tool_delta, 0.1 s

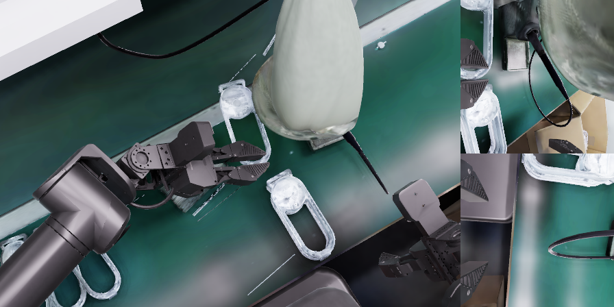R 310 1000 124, -9 98 18, 83 -2 55, 81. L 49 955 266, 77 59 24, 29 1 -96, 15. Camera 1051, 0 96 28, 100 0 0

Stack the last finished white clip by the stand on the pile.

R500500500500500500501 L503534507502501498485
